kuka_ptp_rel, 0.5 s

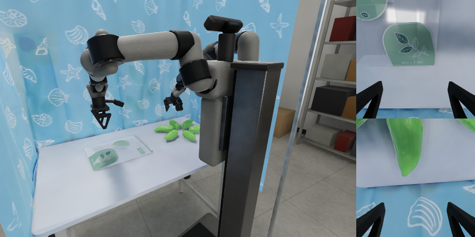R joints -87 19 -114 -57 -30 -19 -23, 555 -186 135, 42 -8 -90, 21 98 1, 74. L joints -63 77 -66 -104 -3 10 -71, 410 343 201, -1 -1 -100, -99 12 1, 79. Camera -454 592 530, 72 -60 -34, -64 -77 0

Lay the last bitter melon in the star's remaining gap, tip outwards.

R: PTP_REL {A1 -0.19, A2 0.02, A3 0.04, A4 -0.07, A5 0.11, A6 -0.18, A7 -0.06}
R: GRIP(74.9)
L: GRIP(79.5)
